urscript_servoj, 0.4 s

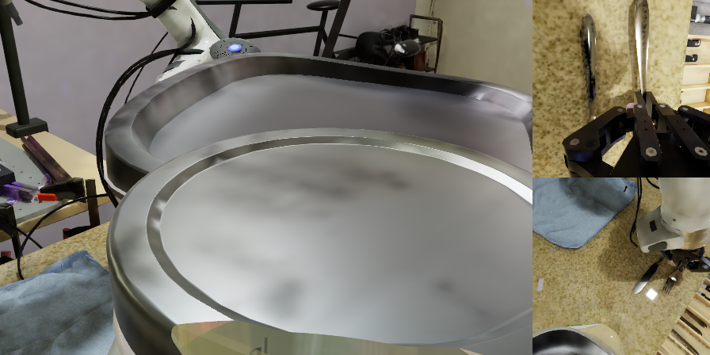R joints -1 42 31 -119 -4 159 27, 490 344 29, -10 31 -95, 1 95 31, 8. Camera 1087 -305 530, -62 66 -42, 73 68 0
servoj([-0.0259, 0.7324, 0.5383, -2.0701, -0.0719, 2.7704, 0.4628])
rq_move(231)

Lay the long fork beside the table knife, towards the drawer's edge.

servoj([-0.0278, 0.7704, 0.5205, -2.0191, -0.1016, 2.7861, 0.4777])
rq_move(255)
